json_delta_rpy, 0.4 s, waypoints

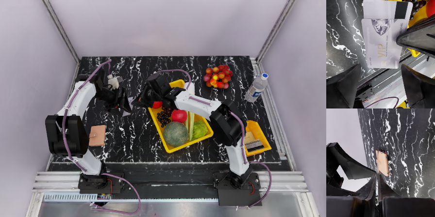R 333 162 155, 34 75 -56, -7 -57 -82, 2. L 290 209 148, 12 -55 -83, -12 -84 53, 68. Camera -172 14 963, 50 1 -86, 0 -100 -1

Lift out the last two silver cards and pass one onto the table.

{"right": {"position": {"x": 0.8, "y": 0.8, "z": 1.6}, "rotation": {"roll": 0.2, "pitch": -0.4, "yaw": -0.2}, "grip": 0.00}, "left": {"position": {"x": -2.3, "y": -6.7, "z": -4.9}, "rotation": {"roll": -1.5, "pitch": 0.3, "yaw": -0.5}, "grip": 0.70}}
